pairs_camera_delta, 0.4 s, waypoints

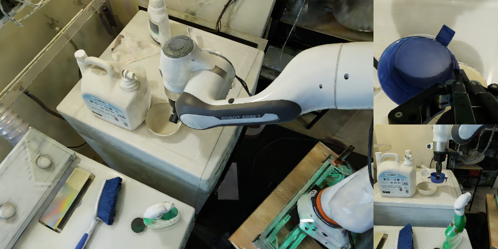R -18 -29 829, 1 41 91, -39 84 -38, 3. Camera 969, 0 -46 -89

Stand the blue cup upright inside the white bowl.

position x=-61 y=+17 z=-15 rotation rx=-0.5 ry=+0.6 rz=-0.6 grip=-3
